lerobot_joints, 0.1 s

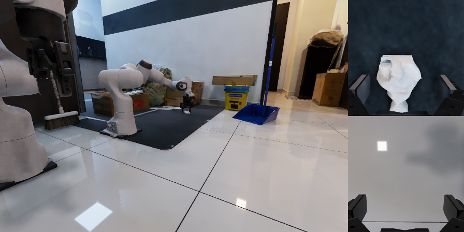R joints 1 -41 1 -153 0 112 46, 330 -242 315, 0 0 -100, -100 0 0, 85. L joints -58 -76 117 -74 68 110 43, 90 978 22, 0 0 -100, -53 -85 0, 72. Camera 740 -413 347, -48 84 -24, 87 50 0
{"right_j1.pos": 1.0, "right_j2.pos": -41.0, "right_j3.pos": 0.6, "right_j4.pos": -153.0, "right_j5.pos": 0.5, "right_j6.pos": 112.2, "right_j7.pos": 45.8, "right_grip.pos": 100, "left_j1.pos": -57.7, "left_j2.pos": -76.2, "left_j3.pos": 116.8, "left_j4.pos": -73.7, "left_j5.pos": 67.6, "left_j6.pos": 110.5, "left_j7.pos": 43.2, "left_grip.pos": 85}

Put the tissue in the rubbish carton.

{"right_j1.pos": 1.0, "right_j2.pos": -41.0, "right_j3.pos": 0.6, "right_j4.pos": -153.0, "right_j5.pos": 0.5, "right_j6.pos": 112.2, "right_j7.pos": 45.8, "right_grip.pos": 100, "left_j1.pos": -58.5, "left_j2.pos": -77.1, "left_j3.pos": 116.7, "left_j4.pos": -72.3, "left_j5.pos": 68.2, "left_j6.pos": 110.3, "left_j7.pos": 42.8, "left_grip.pos": 38}
